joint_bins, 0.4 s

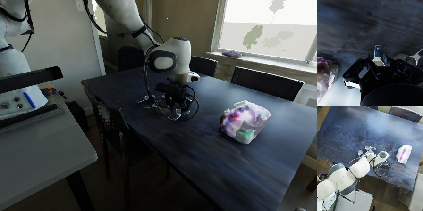R joints -44 52 7 -93 -9 146 -45, 543 -412 56, 2 -1 -100, -23 97 -2, 50. Camera 51 -855 482, 55 66 -50, 77 -64 -1

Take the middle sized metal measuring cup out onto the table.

127 104 130 121 132 111 126 255
